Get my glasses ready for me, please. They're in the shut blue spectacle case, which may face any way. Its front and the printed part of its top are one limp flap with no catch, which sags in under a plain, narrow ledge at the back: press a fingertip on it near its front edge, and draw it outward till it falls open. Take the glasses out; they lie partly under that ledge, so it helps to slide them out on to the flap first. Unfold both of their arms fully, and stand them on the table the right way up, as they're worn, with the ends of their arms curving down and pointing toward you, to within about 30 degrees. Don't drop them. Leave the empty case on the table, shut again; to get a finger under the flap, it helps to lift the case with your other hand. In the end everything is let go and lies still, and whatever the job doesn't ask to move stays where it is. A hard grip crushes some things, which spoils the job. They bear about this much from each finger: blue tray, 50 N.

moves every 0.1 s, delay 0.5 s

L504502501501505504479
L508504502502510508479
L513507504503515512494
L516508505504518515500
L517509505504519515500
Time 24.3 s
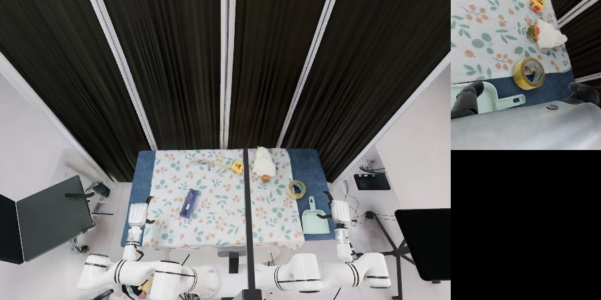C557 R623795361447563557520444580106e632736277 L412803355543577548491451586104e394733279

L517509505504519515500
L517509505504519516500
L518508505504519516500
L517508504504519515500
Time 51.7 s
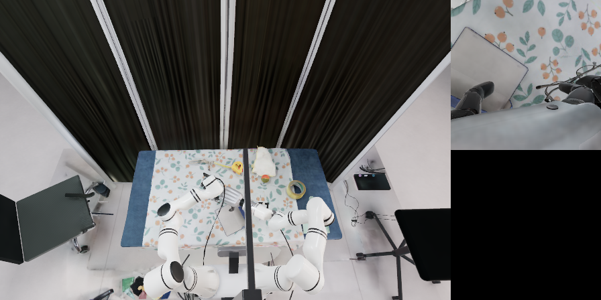C557 R501813366463593493417471548085e597738330 L480816376490582444515557581000e446749330

R498497505500498498500
R500497506
R499498505500498498500
R500498507499498497500
R500497506500498497500
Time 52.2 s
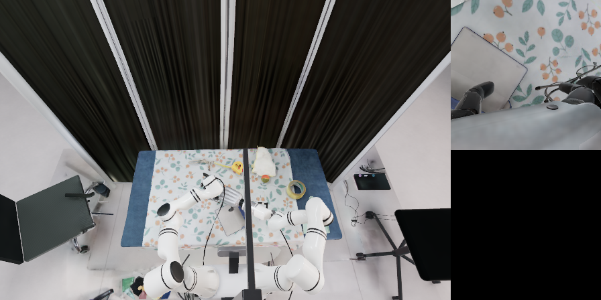C557 R500813366463593492417471548085e597739330 L480816376490582443515557581000e446749330

R500498504
R500500504
R500500505
R500501504
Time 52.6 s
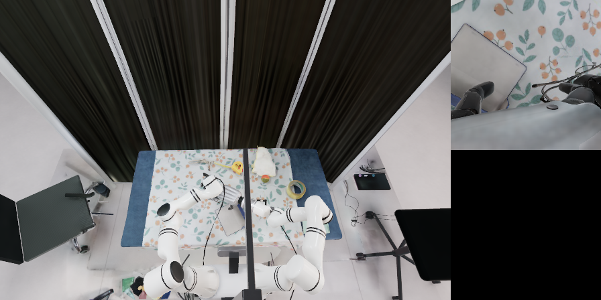C557 R499812368467594490415474545085e595736331 L480816376490582443515557581000e446749330

R500502502
R501502502
R501502502
R501503502
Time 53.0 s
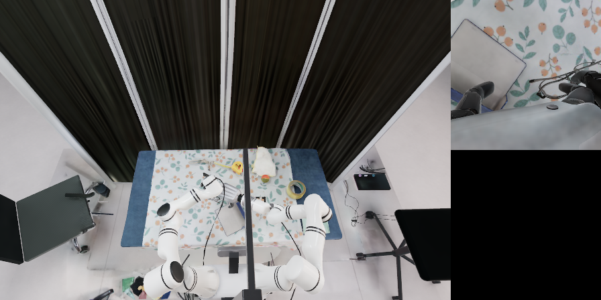C557 R500812370468594490414476545084e594734332 L480816376490582443515557581000e446749330

R501504502
R501503502
R501503503
R501503503
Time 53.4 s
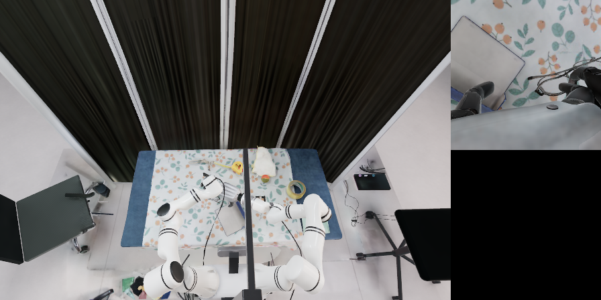C557 R499812371468594490414475544084e594735332 L480816376490582443515557581000e446749330

R500500500
R500500500
hold
hold
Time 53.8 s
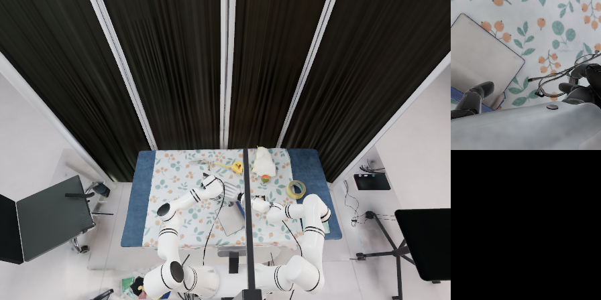C557 R500813372468594490414475544084e593735332 L480816376490582443515557581000e446749330

hold
hold
R500502499
R501505497
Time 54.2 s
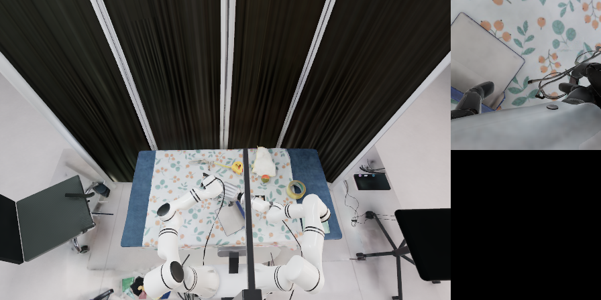C557 R500814373468594490414475544084e593736332 L480816376490582443515557581000e446749330

R501506496
R502507496
R502506496
R502507495
R501504497
R501502498
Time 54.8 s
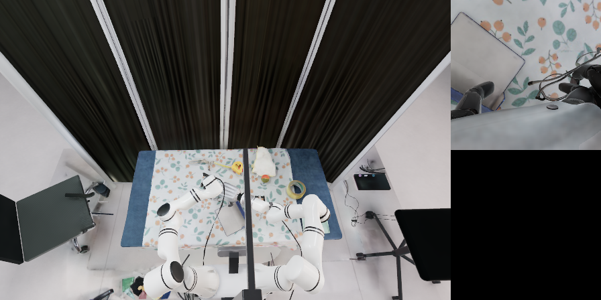C557 R499815372468594490414476544084e593737332 L480816376490582443515557581000e446749330

hold
hold
R498505495502500502500
R496510490504500504500
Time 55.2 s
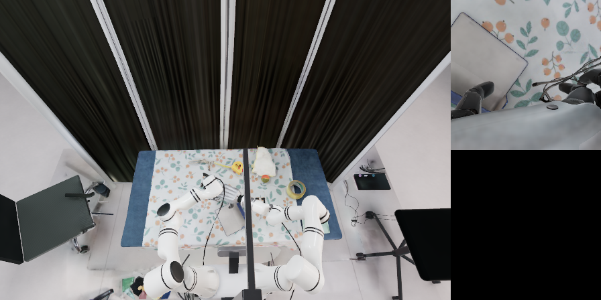C557 R500817370468594491414475544084e593738332 L480816376490582443515557581000e446749330

R492510486503501504500
R489505486503502503500
R483499483501504502500
R480495482500506501500
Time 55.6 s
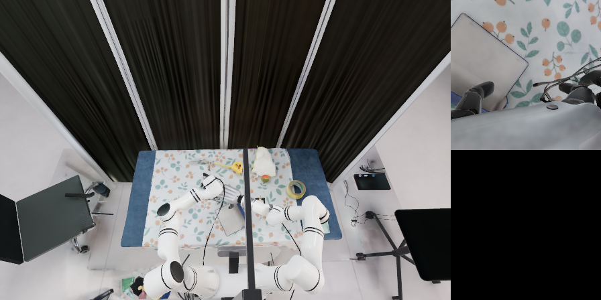C557 R499817370467594492414474543084e593740331 L480816376490582443515557581000e446749330

R479493479498506501500
R481494478498505501500
R482493475499502501500
R483491473
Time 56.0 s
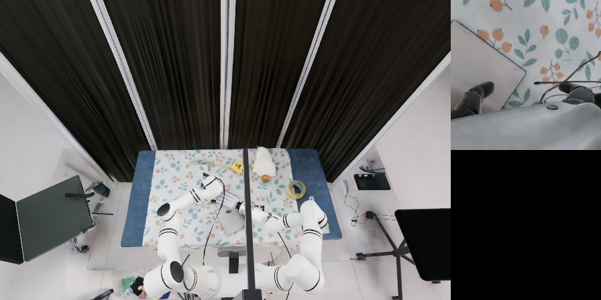C557 R496820365465594498415469543084e593747329 L480816376490582443515557581000e446749330

R491495483
R498499495
hold
hold
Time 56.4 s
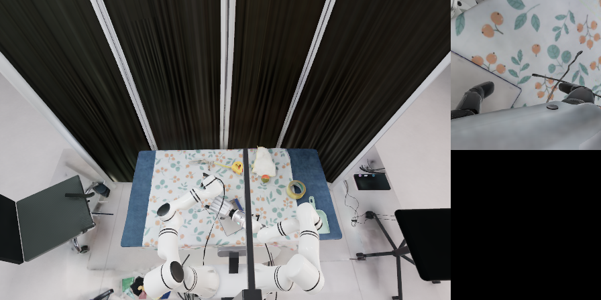C557 R489817356465594501418469548084e590752329 L480816376490582443515557581000e446749330

hold
hold
hold
hold
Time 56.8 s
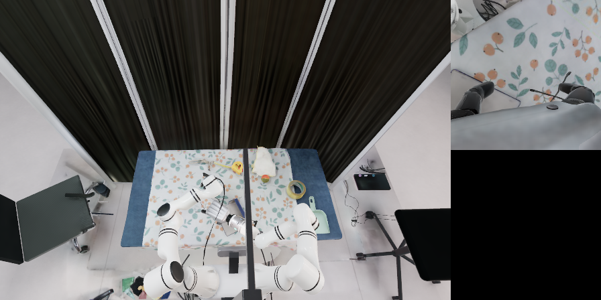C557 R485816350464593500418469548084e587753329 L480816376490582443515557581000e446749330

hold
R508499499502498498500
R515497498505496495500
R524495496508493492500 L492501494500492500500
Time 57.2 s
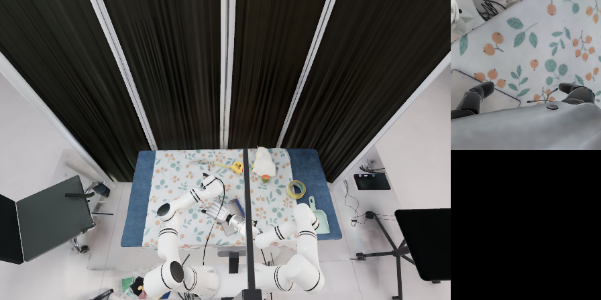C557 R486816350464593500418469548084e588753329 L480816376490582443515557581000e446749330

R529493495510491491500 L483502489500484500500
R528495499511491490500 L476504487500482501500
R525497501511491490500 L477503487500482501500
R517501505508493493500 L478503487499482501500
R511503510505495496500 L478503487499482501500
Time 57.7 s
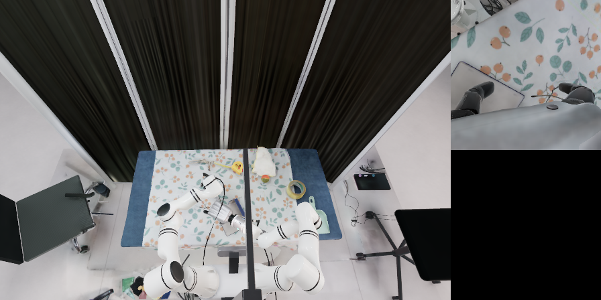C557 R490815349469595504415470543084e590750329 L480816376492582443513557581000e446749330

R506507516503497497500 L481507490500485500500
R501509520503497497500 L484510494501488500500
R498510520503497497500 L489513504502494501500
R497509519503497498500 L493516511503499502500
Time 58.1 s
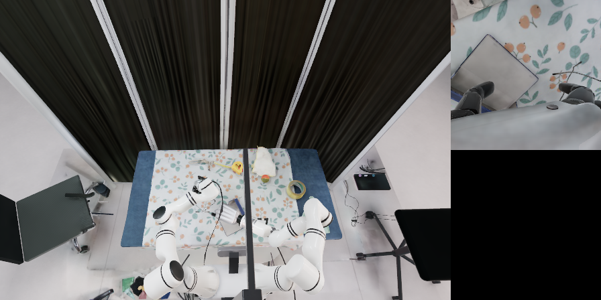C557 R501813350480597515407476528084e596740330 L472817370507582443491557582000e442752328

R497509519503497498500 L495517515504500501500
R497509520503497498500 L495517516503500501500
R496510519503497498500 L494517516504500501500
R497510519503497497500 L495517516505500502500
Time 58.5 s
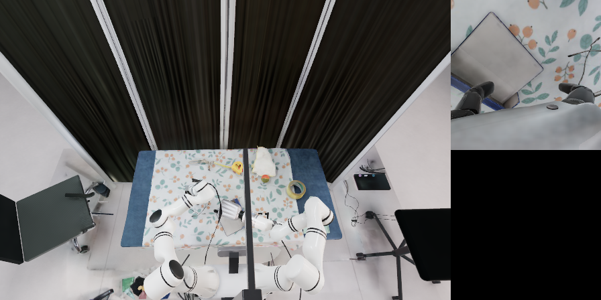C557 R503817358484597519405479523084e595738331 L464821368517583447474556579000e439755325

R497510515502498498500 L496518513504499502500
R498508514502498498500 L497518510504500501500e501501500
R498506509502498498500 L498515508504500501500e499500500
R498504507 L496513506
